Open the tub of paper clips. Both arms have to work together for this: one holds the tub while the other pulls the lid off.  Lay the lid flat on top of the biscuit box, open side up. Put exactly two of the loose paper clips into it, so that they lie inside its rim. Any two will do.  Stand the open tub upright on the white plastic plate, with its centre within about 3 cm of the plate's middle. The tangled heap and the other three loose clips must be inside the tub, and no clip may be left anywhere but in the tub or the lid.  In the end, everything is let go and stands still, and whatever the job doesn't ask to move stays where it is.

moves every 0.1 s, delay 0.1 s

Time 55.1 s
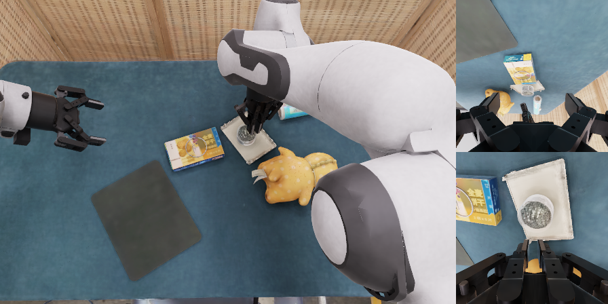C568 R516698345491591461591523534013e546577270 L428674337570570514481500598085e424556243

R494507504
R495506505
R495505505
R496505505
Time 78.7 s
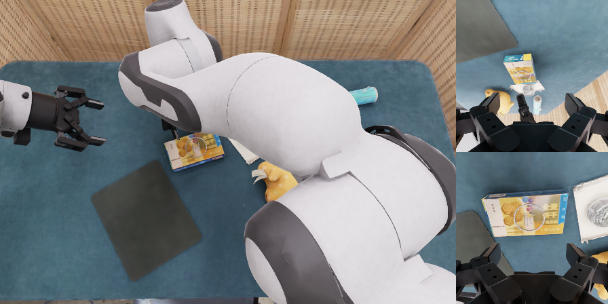C568 R479691339510594467596499527085e529580267 L428674337570570514481500598085e424556243

hold
hold
hold
hold
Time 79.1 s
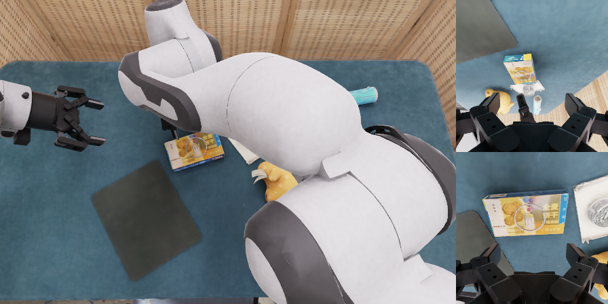C568 R478691339510594467596499527085e529580267 L428674337570570514481500598085e424556243

hold
hold
hold
hold
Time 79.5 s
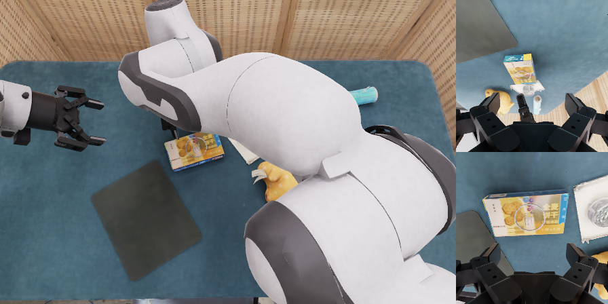C568 R478691339510594467596499527085e529580267 L427674337570570514481500598085e424556243

hold
hold
hold
hold
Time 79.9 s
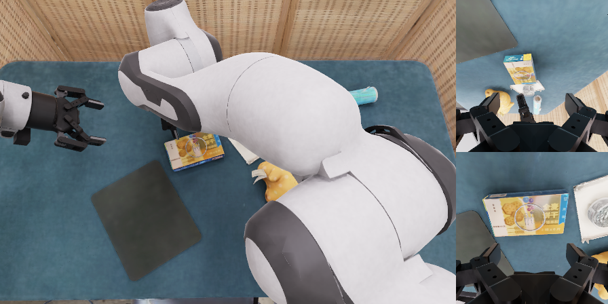C568 R478691339510594467596499527085e529580267 L427674337570570514481500598085e424556243

done
